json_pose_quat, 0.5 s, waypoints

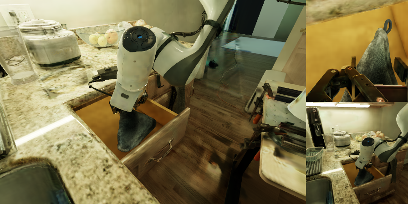R 608 348 -110, 40 -22 -89, -45 -89 1, 63. Camera 276 675 261, 44 -68 -59, -84 -54 0
{"arm": {"position": [0.608, 0.348, -0.110], "rotation": [0.060, 0.946, -0.226, 0.225], "gripper": 0.063}}

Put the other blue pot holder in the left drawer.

{"arm": {"position": [0.617, 0.354, -0.155], "rotation": [0.062, 0.936, -0.230, 0.258], "gripper": 0.077}}
